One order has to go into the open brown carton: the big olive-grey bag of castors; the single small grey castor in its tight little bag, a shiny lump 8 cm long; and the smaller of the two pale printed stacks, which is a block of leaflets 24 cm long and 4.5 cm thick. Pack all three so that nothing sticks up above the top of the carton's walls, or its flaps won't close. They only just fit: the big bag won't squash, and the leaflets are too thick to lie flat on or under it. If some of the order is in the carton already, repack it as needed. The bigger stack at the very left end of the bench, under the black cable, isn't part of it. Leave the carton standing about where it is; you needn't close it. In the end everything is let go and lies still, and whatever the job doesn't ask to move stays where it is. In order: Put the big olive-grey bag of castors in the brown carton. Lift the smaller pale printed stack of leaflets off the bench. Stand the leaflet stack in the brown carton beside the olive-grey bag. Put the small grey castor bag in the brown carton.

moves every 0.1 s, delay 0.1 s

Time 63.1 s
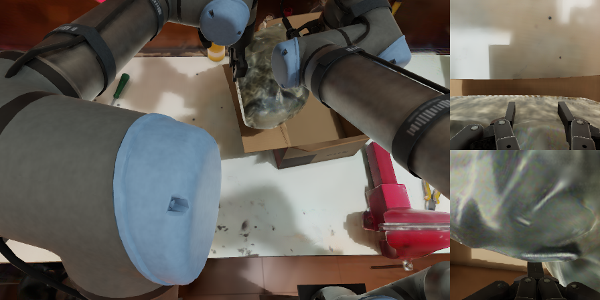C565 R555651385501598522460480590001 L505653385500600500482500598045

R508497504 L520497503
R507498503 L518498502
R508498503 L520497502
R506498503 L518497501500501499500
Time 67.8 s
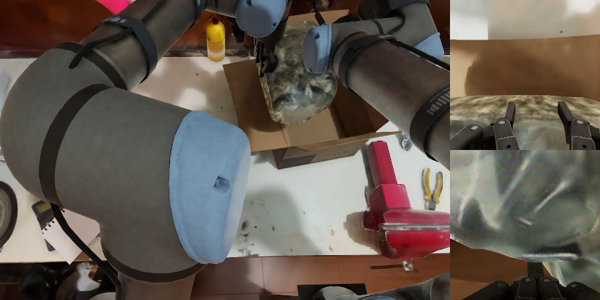C565 R573651389501598522460480589001 L524653388500600500483500599045

R508499505 L519498503
R507499505 L519499503
R507499505 L519499502
R507499505 L518499502
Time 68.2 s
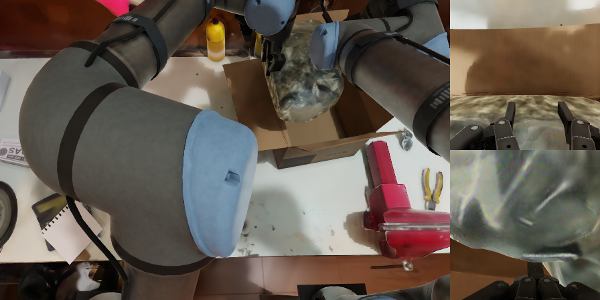C565 R577651390501597522459480589001 L528653390500600500483500599045

R507499505 L518499502
R507499505500498501500 L519499502
R507500505 L518499501
R507499505 L518499502
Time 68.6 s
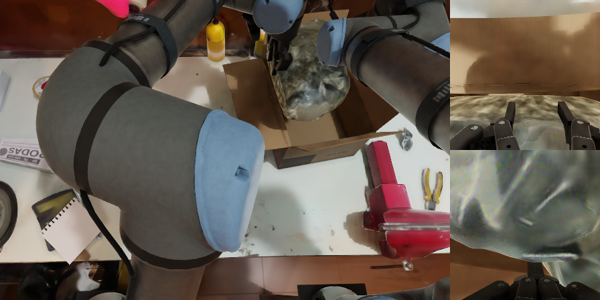C565 R582651391501597522459480589001 L532653391500600500483500599045

R507500504 L518499502
R507499505 L519499502500499499500
R506500505 L518499502
R507499505 L518499502
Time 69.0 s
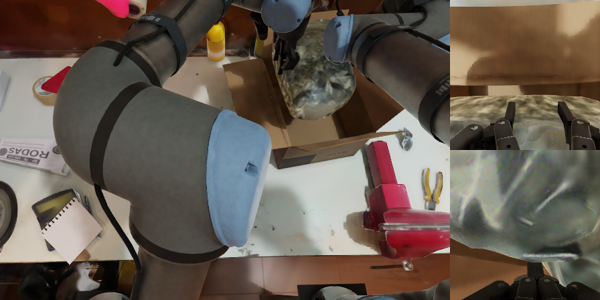C565 R586652393501597522458480589001 L537654392500600499482500598045

R506500504 L518499502
R507500504 L519499502
R507501505500498501500 L519500502
R507504505 L519503502
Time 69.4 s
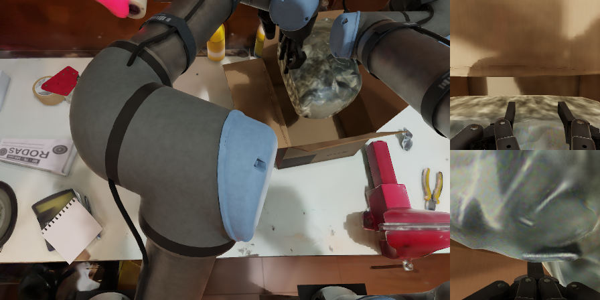C565 R590652394501598522458480589001 L541654393499600499482501598045

R506507505 L518506502
R502512504 L514510501
R500513504 L512512501
R497510503 L509509500
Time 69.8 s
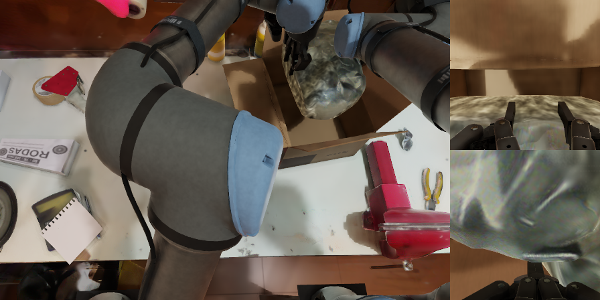C565 R593655395500598522457480588001 L544657394499600499481501598045

R496511501 L508511499
R495513501 L506512499
R495514501 L506513499
R495513501 L506513499
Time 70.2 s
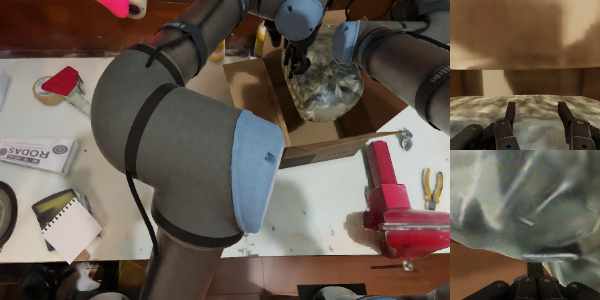C565 R594660396501598522458480588001 L545662394499600499481500598045

R495514501 L506513499
R494513501 L506513499
R494514501 L506513499
R494514501 L506513499
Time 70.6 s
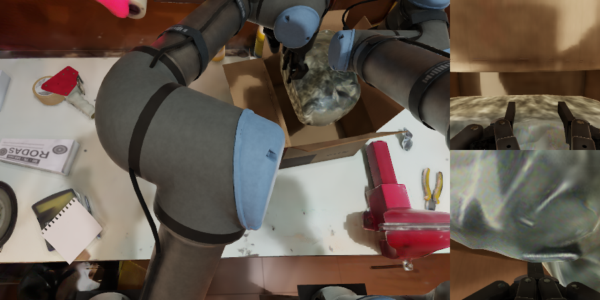C565 R594665396501598522458480588001 L545666394499600499481500598045

R495513501 L506513499
R495513501 L506512499
R495514501 L506513499
R494514501 L506513499
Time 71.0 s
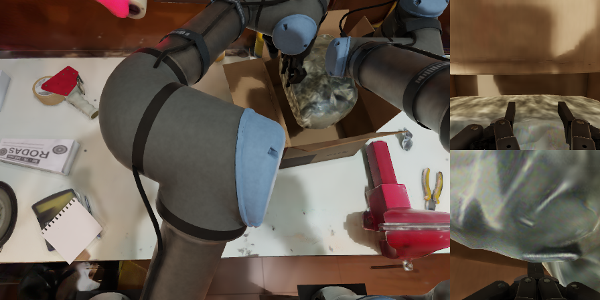C565 R594670396501597522458480588001 L545671394499600499481500598045

R494513501 L506512499
R495514501 L506513499
R495513501 L506512499
R495514501 L506513499
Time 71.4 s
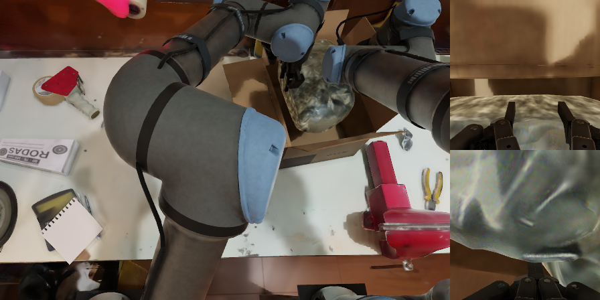C565 R594675396501598522458480588001 L545677394499600499481500598045

R494514501 L506513499
R494514500 L506513499
R494513501 L506512499
R495514501 L506513499
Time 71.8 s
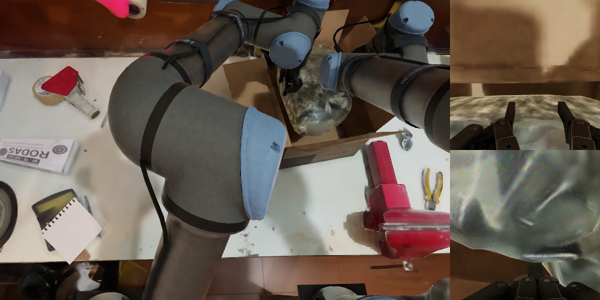C565 R594680396500597522458480588001 L545681394499600499482500598045

R495513501 L506512499
R495513500 L506512499
R495514500 L507513499
R495514500 L507513499
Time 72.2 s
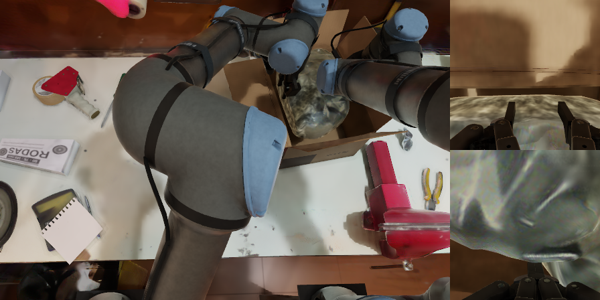C565 R594684396500597522458480588001 L545686395499600499482500598045

R495514501 L507512499
R495514501 L507512499
R495515501 L507512499
R495515500 L507512499
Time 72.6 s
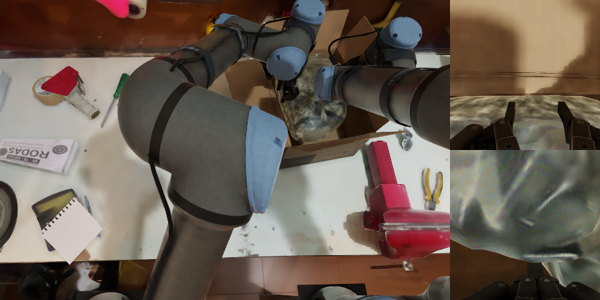C565 R594690396501597522458480588001 L545692395499600499481501598045

R496515500 L507512498
R496515500 L508512498
R496510501 L507506499
R495509501 L507505499
